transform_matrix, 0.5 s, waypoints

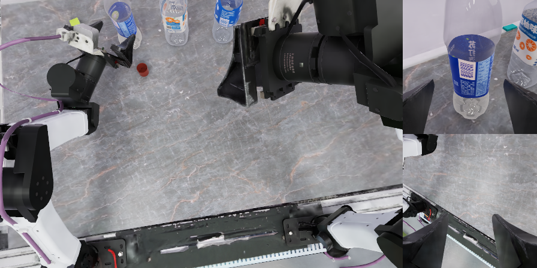R 304 -70 346, 41 57 -71, 38 -81 -44, 55. L 553 172 113, 88 -48 9, -48 -88 -2, 85. Camera 157 11 741, 17 -4 -98, -11 -99 2
right matrix: 0.831 0.376 0.409 0.304 0.086 -0.814 0.575 -0.070 0.549 -0.443 -0.709 0.346; gripper: 0.055
left matrix: -0.085 -0.476 0.875 0.553 0.025 -0.879 -0.476 0.172 0.996 -0.019 0.086 0.113; gripper: 0.085

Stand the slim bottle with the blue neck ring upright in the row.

right matrix: 0.831 0.377 0.409 0.304 0.086 -0.814 0.575 -0.069 0.549 -0.443 -0.709 0.346; gripper: 0.054
left matrix: -0.001 -0.493 0.870 0.498 -0.029 -0.870 -0.493 0.199 1.000 -0.025 -0.013 0.162
